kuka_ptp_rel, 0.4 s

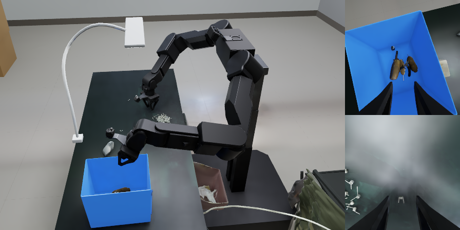R joints -57 44 91 -96 -71 -21 67, 394 -217 22, 1 0 -100, 57 -82 0, 41. L joints 46 -59 -29 74 67 -14 -73, 523 478 244, 49 -12 -86, -24 -97 0, 32. Camera 432 1384 1056, -9 -82 -56, -99 11 0

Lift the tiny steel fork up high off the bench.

R: PTP_REL {A1 -0.07, A2 -0.28, A3 0.39, A4 -0.13, A5 0.62, A6 -0.47, A7 0.09}
R: GRIP(26.6)
L: PTP_REL {A1 0.02, A2 -0.01, A3 -0.04, A4 0.01, A5 0.05, A6 0.29, A7 -0.04}
L: GRIP(33.2)
